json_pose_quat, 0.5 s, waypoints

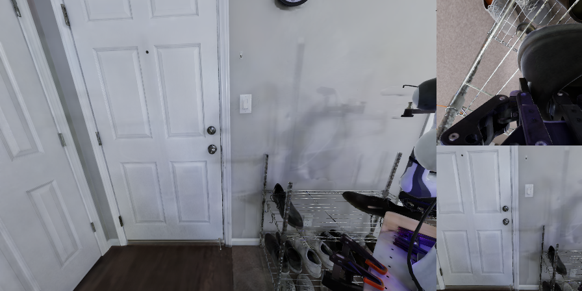R 22 -605 -96, -13 -26 -96, 99 -12 -10, 18. Camera 144 553 473, 79 -55 -27, -58 -81 -4
{"arm": {"position": [0.022, -0.605, -0.096], "rotation": [0.057, 0.737, 0.659, -0.136], "gripper": 0.018}}

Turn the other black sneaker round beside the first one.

{"arm": {"position": [0.022, -0.604, -0.063], "rotation": [0.060, 0.738, 0.659, -0.131], "gripper": 0.000}}
